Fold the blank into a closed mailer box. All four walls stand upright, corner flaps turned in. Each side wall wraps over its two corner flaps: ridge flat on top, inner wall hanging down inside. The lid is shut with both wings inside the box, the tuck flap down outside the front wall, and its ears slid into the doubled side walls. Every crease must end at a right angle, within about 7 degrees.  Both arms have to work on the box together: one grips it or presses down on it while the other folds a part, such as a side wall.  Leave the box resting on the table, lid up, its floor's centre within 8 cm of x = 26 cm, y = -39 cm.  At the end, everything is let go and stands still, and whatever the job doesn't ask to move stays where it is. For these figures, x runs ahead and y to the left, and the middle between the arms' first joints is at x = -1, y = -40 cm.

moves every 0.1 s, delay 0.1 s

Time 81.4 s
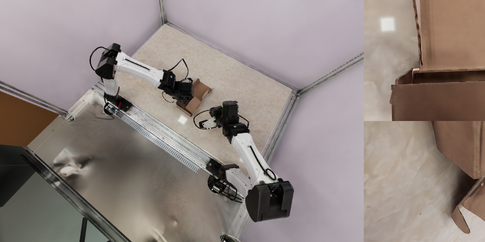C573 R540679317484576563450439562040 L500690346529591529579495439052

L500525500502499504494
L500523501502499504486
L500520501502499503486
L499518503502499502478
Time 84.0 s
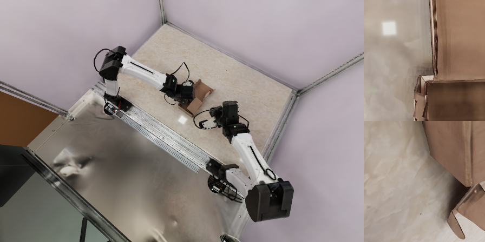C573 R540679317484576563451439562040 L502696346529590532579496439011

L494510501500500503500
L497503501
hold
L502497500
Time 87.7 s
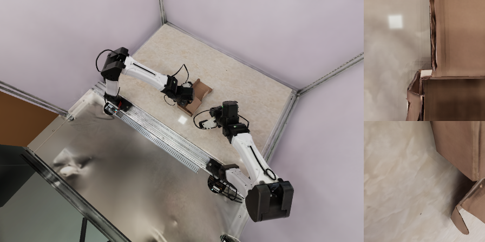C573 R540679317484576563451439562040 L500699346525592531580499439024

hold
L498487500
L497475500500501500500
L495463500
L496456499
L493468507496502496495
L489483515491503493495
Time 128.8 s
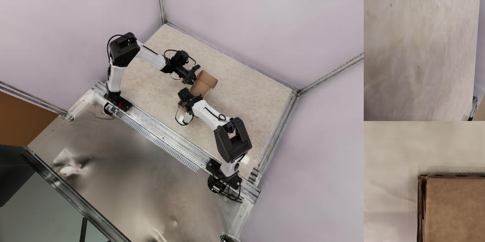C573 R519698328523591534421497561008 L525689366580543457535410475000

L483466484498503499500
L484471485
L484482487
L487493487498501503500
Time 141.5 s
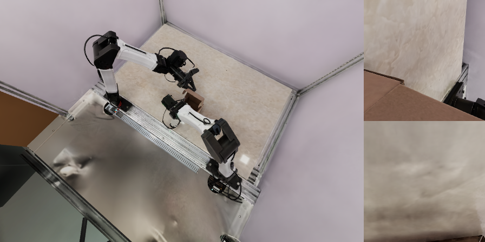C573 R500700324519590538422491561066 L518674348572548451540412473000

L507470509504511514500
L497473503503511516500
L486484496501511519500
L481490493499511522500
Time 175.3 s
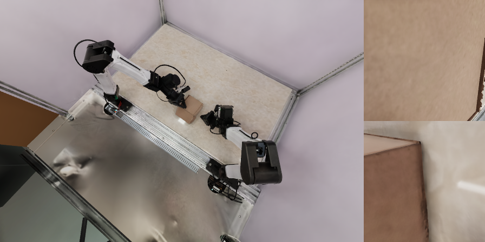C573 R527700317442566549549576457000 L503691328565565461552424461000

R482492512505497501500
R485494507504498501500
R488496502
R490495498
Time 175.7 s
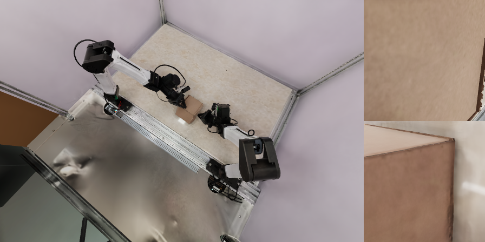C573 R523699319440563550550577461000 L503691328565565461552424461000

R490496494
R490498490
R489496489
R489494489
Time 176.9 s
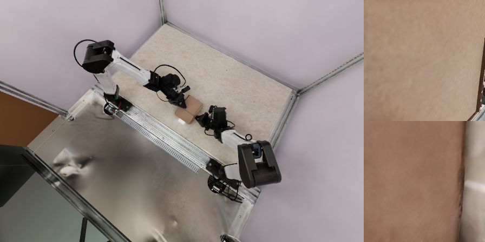C573 R519698316440562551550578462000 L503691328565565461552424461000

R521482478
R516487476498497499500
R502496470497496499500
R492506467495495499500
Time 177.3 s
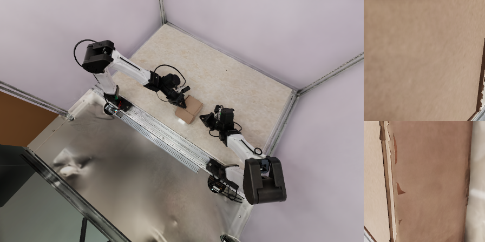C573 R525691314442560555548580465000 L503691328565565461552424461000

R489510465494496500500
R491507474495497500500
R493504481497498500500
R495505484496499499500
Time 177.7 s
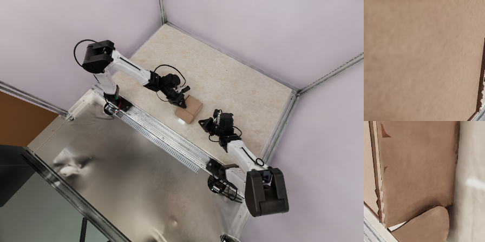C573 R523691306440560553550579465000 L503691328565565461552424461000

R494506483496500499500
R494505484496500499500
R496505485496500500500
R497506485496500500500
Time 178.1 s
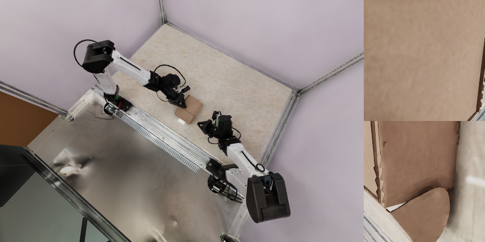C573 R521691303440561552550579466000 L503691328565565461552424461000

R497506485496500499500
R497506486496500499500
R498506490496500499500
R499507492496501499500
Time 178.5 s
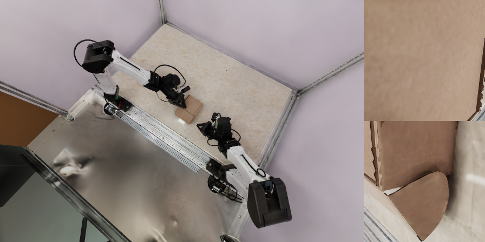C573 R520691301440560552550580466000 L503691328565565461552424461000

R500508493496500499500
R499507493496500499500
R500506494497500499500
R500505494497500499500
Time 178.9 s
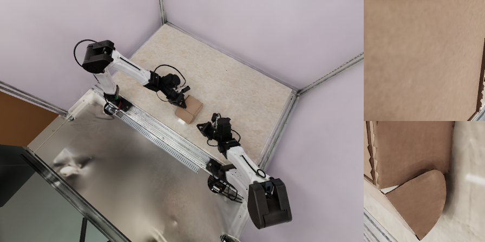C573 R520691300440561552550579465000 L503691328565565461552424461000

R500504495
R500502497
hold
hold
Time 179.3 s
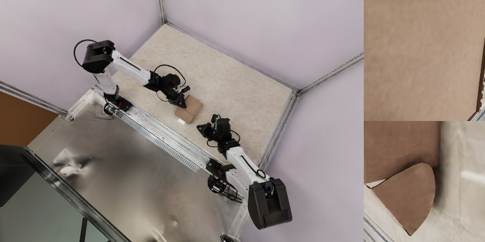C573 R520693299441563550551578463000 L503691328565565461552424461000

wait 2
L495493498500498501500
L491485496
L486489484501497502500
L482493475502498503500
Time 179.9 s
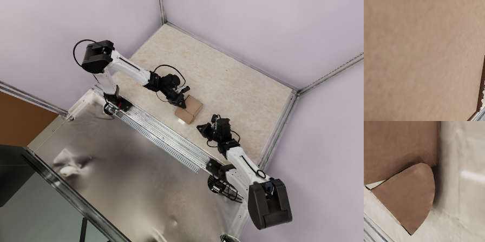C573 R520693299441563550551578463000 L502690327564567462554426460000

L486495477
L489497480501498501500
L495495488501496499500
L498492488500496498500
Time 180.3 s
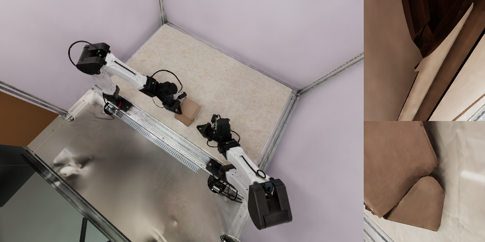C573 R520693299441563550551578463000 L496692319559572463557430457000

L496493487500496498500
L496493487499498498500
L505489494498497495500
L516482500497497491500
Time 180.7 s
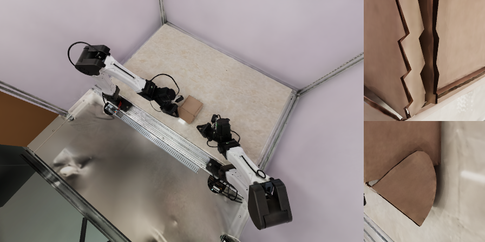C573 R520693299441563550551578463000 L491697315554577466563436455000

L519481502496497490500
L520482502496498489500
L521483502496498489500
L521481501496499488500
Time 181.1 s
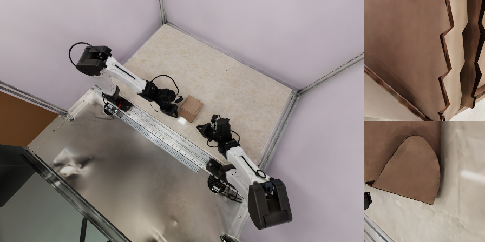C573 R520693299441563550551578463000 L490699316552579467565438455000

L522477501496498487500
L523474500495498486500
L523472500495498486500
L524472500495498486500
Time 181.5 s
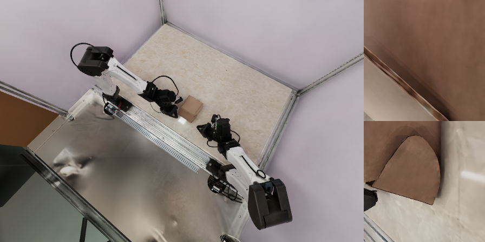C573 R520693299441563550551578463000 L489701316551579468565439455000

L523472500495498486500
L522473500496499487500
L518476499496499489500
L514479497497500491500
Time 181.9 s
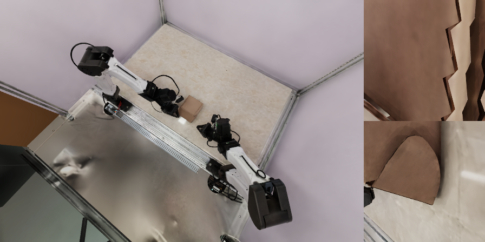C573 R520693299441563550551578463000 L492699317555577468563436457000

L511482496497501492500
L508485497498501494500
L505491498499501496500
L502497499
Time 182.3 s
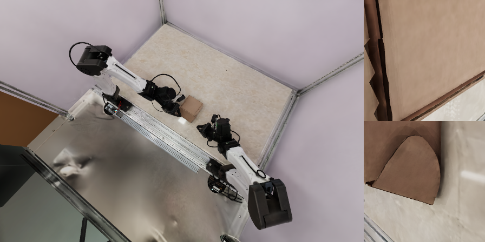C573 R520693299441563550551578463000 L495695316561572465558430458000

hold
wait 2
L499486503498500498500
L498471505496500495500
L498469505496500495500
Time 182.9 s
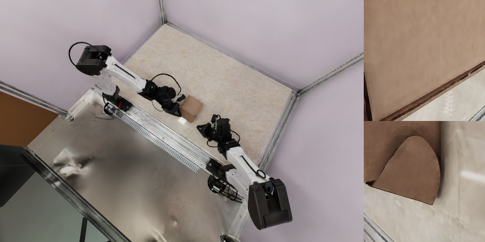C573 R520693299441563550551578463000 L496693316562570464557429459000

R507499513 L503479513497500497500
R515498526 L507498521
R515497527 L506510521500501505500
R518491536503498501500 L511511523501502504500
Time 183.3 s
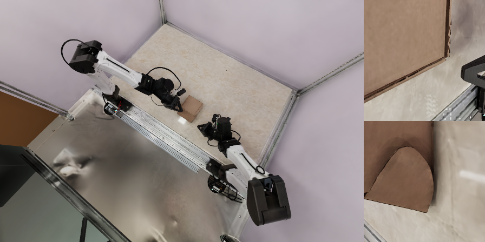C573 R522694301442564550550577459000 L498683321568563463553423464000

R516488536504496501500 L513511521502504504500
R514491530503496501500 L511511516502504503500
R507499527501496500500 L507516512502504503500
R498506521500495500500 L501522504502504503500
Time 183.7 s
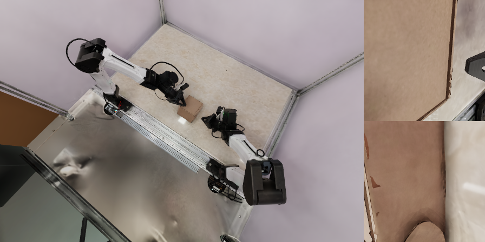C573 R528692312442563552549578461000 L503683329568564464553423465000

R495510525500496500500 L500523499502504504500
R495510530502497500500 L500522499502503503500
R493504526504498500500 L500519499502503502500
R489500522505498501500 L500517499501503501500
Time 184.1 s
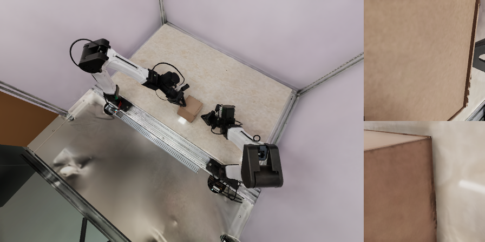C573 R528698318441565549550576458000 L503687329566565463555425464000

R487498516505498501500 L500516499501503501500
R487500515503499500500 L498516499501502501500
R489499509 L497515499502502502500
R489498503 L496515499502502502500
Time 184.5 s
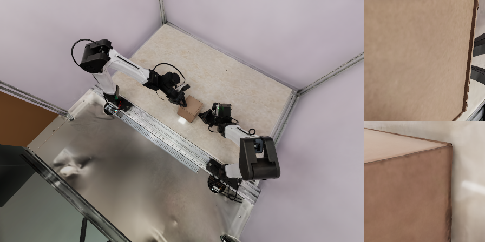C573 R524699320440563548551577462000 L504687329567564463553423464000

R492496499 L495516499502502503500
R494496496 L495516499502502503500
R496496494 L495515499501502503500
R496494495 L496511499
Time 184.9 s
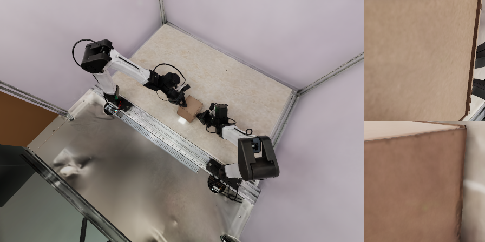C573 R520699319440564548551577462000 L503689329566565463554424463000

R495495494 L498505499
R495496494 L498503500
R495496493 L498503500
R495496494 L498503500
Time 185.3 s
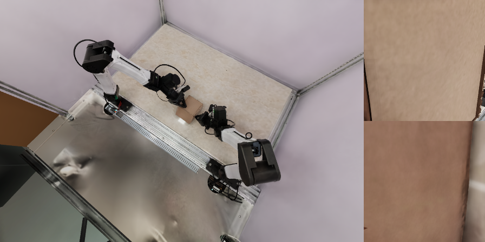C573 R519699316440563549551577463000 L503690329566565462553424462000

R497496497 L498503500
R499497500 L498503500
R501497502 L498503500
R502497502 L498503500
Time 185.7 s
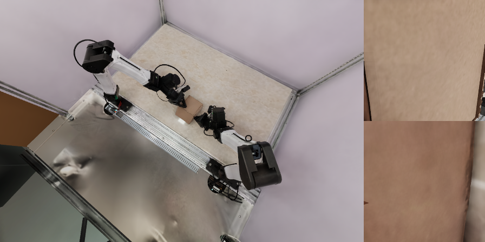C573 R517698315440563549551577462000 L503690329566565462553424462000

R507494502 L498503500
R513490502 L498503500
R521485491 L498503500
R525483481 L498503500
R519488479 L498503500
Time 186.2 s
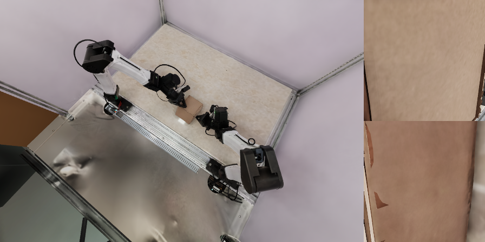C573 R521695315441562552550578463000 L503690329566565462553424462000

R504497472497497500500 L499502500
R494507470495496500500 L499502500
R491511467494497500500 L499502500
R493507477496498500500 L499502500
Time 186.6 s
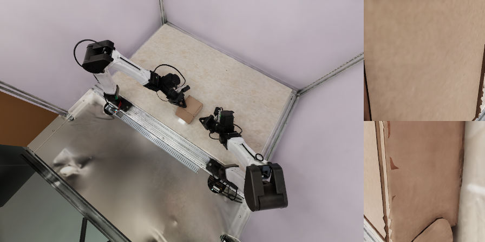C573 R523691309441561553550579464000 L503691329566565462553424462000

R495504484497499500500 L499502500
R497505487497501499500 L499502500
R497506486496501499500 L499502500
R497505486496501499500 L499502500
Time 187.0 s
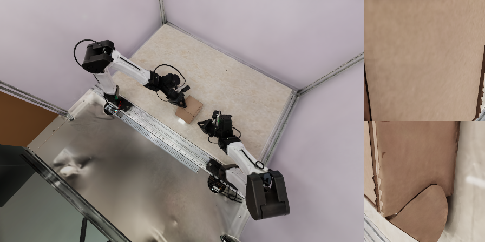C573 R521692304440561552550579466000 L503691329566565462553424462000

R498504489496501499500 L499502500
R499506488496501499500 L499502500
R498507487496501499500 L499502500
R500508488496501499500 L499502500
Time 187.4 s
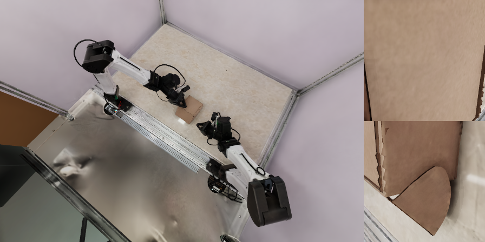C573 R519691301439560552550580466000 L503691329566565462553424462000

R500506492496501499500 L499502500
R502506496496501499500 L499502500
R502506496496501499500 L499502500
R502506496496501499500 L499502500
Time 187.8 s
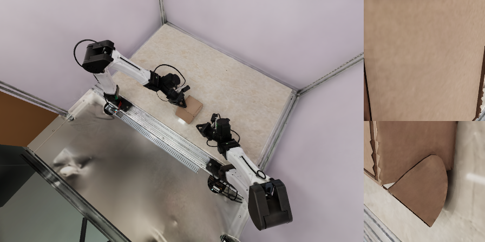C573 R519691300440560552550580466000 L503691329566565462553424462000

R502506496496501499500 L499502500
R501506497496501499500 L499502500
R501504498 L499502500
R500502499 L499502500
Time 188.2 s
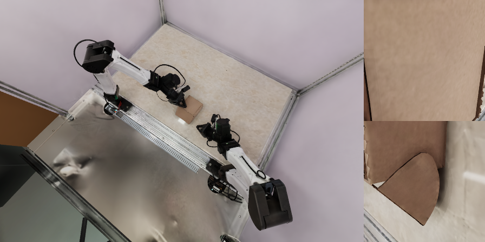C573 R519692299440562551550578464000 L503691329566565462553424462000

L499502500
L499502500
L499502500
R499499502 L499502500
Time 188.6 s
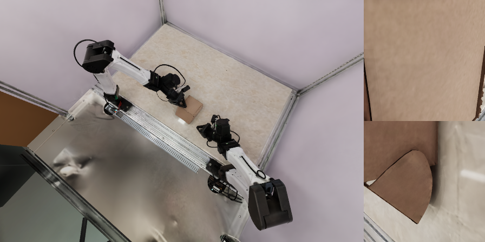C573 R519693298441563550551577462000 L503691329566565462553424462000

R500498502 L499502500
R500498502 L499502500
R500497502 L499502500
R500497502 L499502500
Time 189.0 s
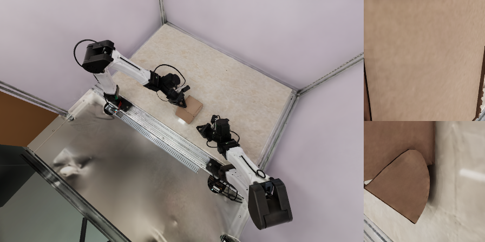C573 R519693298441564550551577462000 L503691329566565462553424462000

R500497502 L499502500
R500497502 L499502500
R500497502 L499502500
R500497502 L499502500
R499497502 L499502500
R499498501 L499502500
R500498501 L499502500
L499502500
L499502500
R495506510 L499502500
R491513518 L499502500
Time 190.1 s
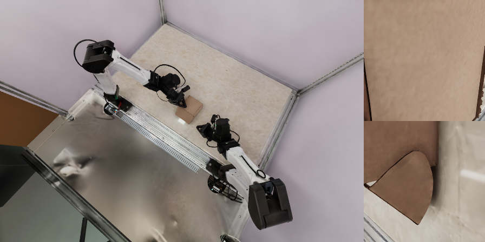C573 R519693299441563550551577462000 L503691329566565462553424462000

R489517524 L499503500
R490513522 L499503500
R491507520504502501500 L499503500
R490499520507502502500 L499504501
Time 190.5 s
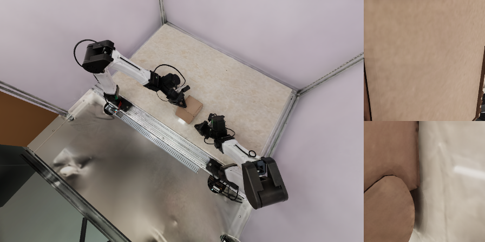C573 R517700303441566546552575459000 L503691329566565462553424462000

R490501518505502501500 L499504500
R492502513503501501500 L499504500
R494501511 L499504500
R494500509 L499504500
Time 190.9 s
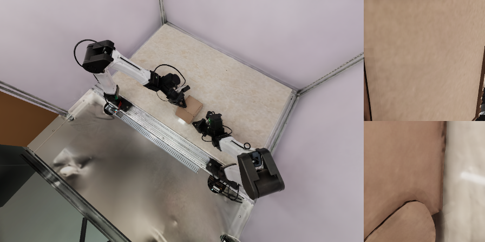C573 R514700307440564549551577462000 L503691329566565462553424462000

R494501507 L499503500
R495502505 L499504501
R498502504 L499504501
R499501502 L499504501
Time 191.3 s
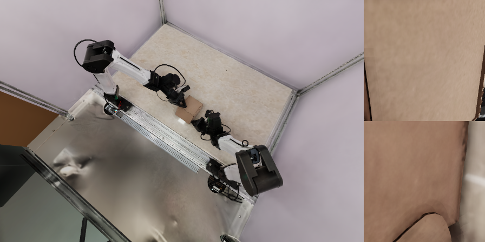C573 R513700309440563550550578463000 L503691329566565462553424462000

R499501500 L499504500
R498500499 L499504500
R498500498 L499504500
R498499498 L499504500
